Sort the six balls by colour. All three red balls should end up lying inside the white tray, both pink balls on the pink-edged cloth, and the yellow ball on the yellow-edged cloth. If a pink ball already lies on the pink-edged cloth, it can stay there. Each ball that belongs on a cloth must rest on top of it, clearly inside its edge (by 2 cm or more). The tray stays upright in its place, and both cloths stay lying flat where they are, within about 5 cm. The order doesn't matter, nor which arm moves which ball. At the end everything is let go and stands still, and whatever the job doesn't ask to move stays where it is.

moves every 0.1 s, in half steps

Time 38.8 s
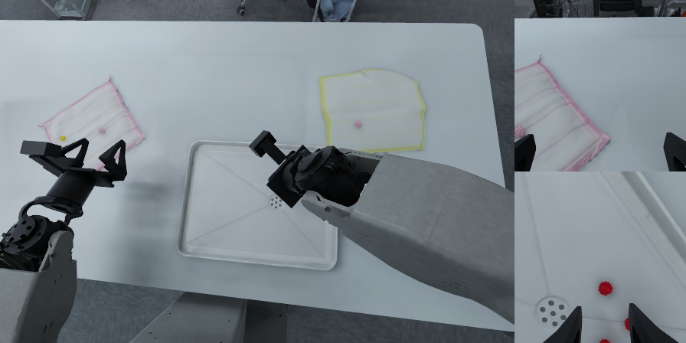C579 R508621268478595520567500574034e606535202 L406607286507537593600502492089e399594127

R545464498 L500500500500500500460
R570460500 L483504503486506502460
R577460508 L464510508473514508468
R576470505 L444504517470516513484
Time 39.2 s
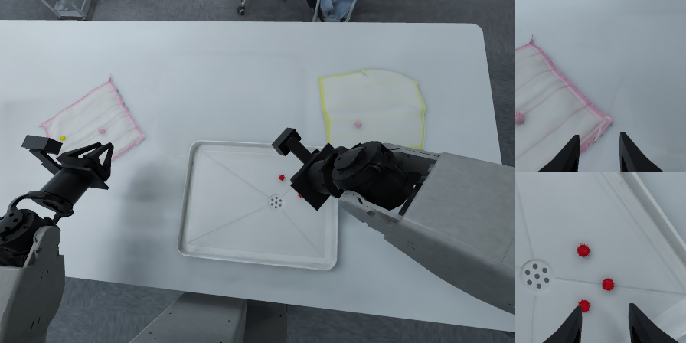C579 R520615267478596518567501575034e612527194 L402611286511550586599503485025e392595131

R574476502 L443496521472516514500
R576486501 L451502517471518511500
R578490502 L451506517470520513500
R579492504 L442508518471520516500e306448578
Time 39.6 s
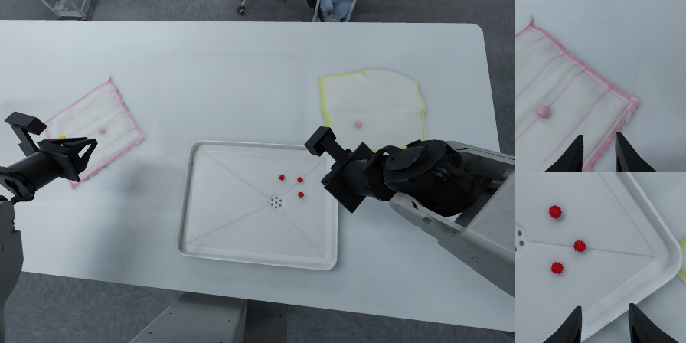C579 R532613266477596518566502575034e615521185 L394611288517566574596505474022e375596142

R581492505 L437508518471520516500e229384598
R580492503503502499500 L429514517464526517500e197336619
R580494503 L417524514453532521500e178292648
R582494502 L392526517447536527500e170252675
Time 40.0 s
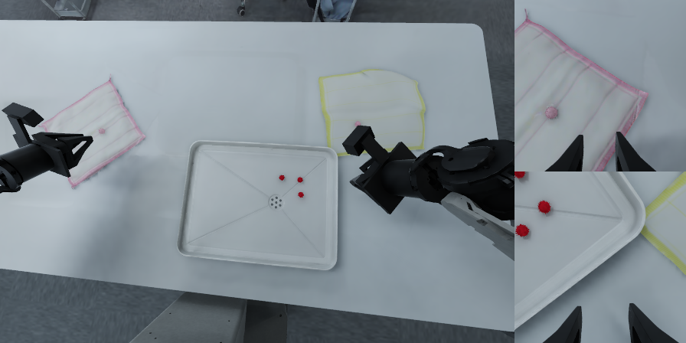C579 R548612266477596518566501575034e618515176 L390612291521572567594505466022e353588150

R580494503 L372526522440542532500e172214702
R580494503 L351528526434546536500e182182722
R549496504 L353526520438540536500e213190707
R521498503 L352520517445534535500e241200694
